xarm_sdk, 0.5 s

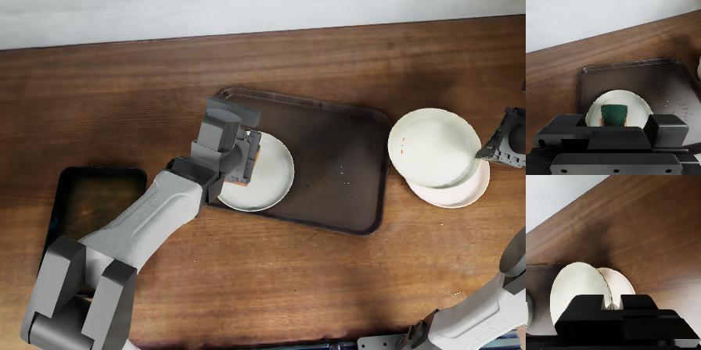R 354 -440 80, 51 13 -85, -28 -91 -31, 1. L 381 46 74, 59 -31 -75, -42 -91 4, 37. Camera 37 10 884, 36 -1 -93, -8 -100 -2
right.set_servo_cartesian([353.9, -440.2, 80.1, -159.8, -25.2, -26.3])
right.set_gripper_position(17)
left.set_servo_cartesian([381.2, 46.1, 73.8, 176.7, -41.5, -22.6])
left.set_gripper_position(430)

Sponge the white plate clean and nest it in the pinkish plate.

right.set_servo_cartesian([353.7, -433.8, 82.0, -158.2, -25.5, -26.0])
right.set_gripper_position(0)
left.set_servo_cartesian([384.4, 47.1, 70.2, 177.2, -41.4, -22.2])
left.set_gripper_position(0)
